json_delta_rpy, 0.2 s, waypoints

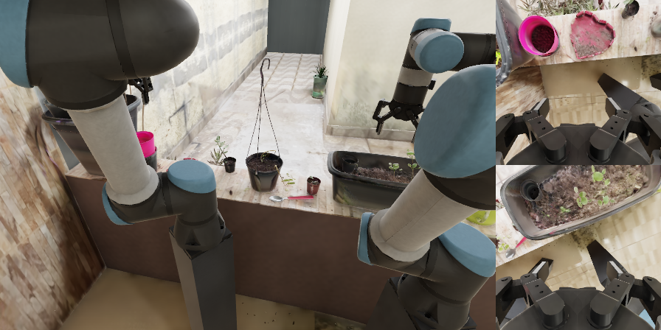R 300 -196 355, -2 -1 -100, -34 -94 1, 85. L 211 622 410, 0 4 -100, -2 -100 -4, 85. Camera -499 12 712, 80 25 -55, 29 -96 0

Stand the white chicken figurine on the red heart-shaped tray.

{"right": {"position": {"x": -0.1, "y": 0.0, "z": -0.1}}, "left": {"position": {"x": 34.7, "y": 43.5, "z": -0.8}, "rotation": {"roll": 1.9, "pitch": 1.6, "yaw": -18.9}}}
